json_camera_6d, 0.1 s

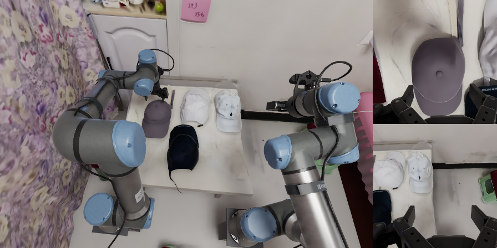R 359 -57 784, 1 1 100, 100 8 -1, 88. L -171 -130 1140, -2 50 87, 99 11 -4, 88. Camera 1082, 2 -50 -86
{"right": {"position": [0.359, -0.057, 0.784], "rotation": [0.077, -0.997, 0.010, 0.997, 0.076, -0.014], "gripper": 0.088}, "left": {"position": [-0.171, -0.130, 1.140], "rotation": [0.118, -0.860, 0.497, 0.993, 0.113, -0.041], "gripper": 0.088}}

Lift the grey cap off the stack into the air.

{"right": {"position": [0.359, -0.057, 0.784], "rotation": [0.077, -0.997, 0.010, 0.997, 0.076, -0.014], "gripper": 0.088}, "left": {"position": [-0.171, -0.127, 1.145], "rotation": [0.118, -0.857, 0.502, 0.993, 0.114, -0.039], "gripper": 0.064}}
